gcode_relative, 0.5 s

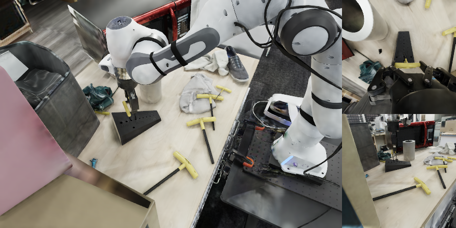R 637 192 134, 2 2 -100, -74 67 0, 79. Camera 246 659 824, 26 -56 -79, -90 -43 0

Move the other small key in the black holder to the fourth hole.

G91 G1 X-0.3 Y-0.4 Z-5.4 A0.0 B0.0 C0.0 S68.7
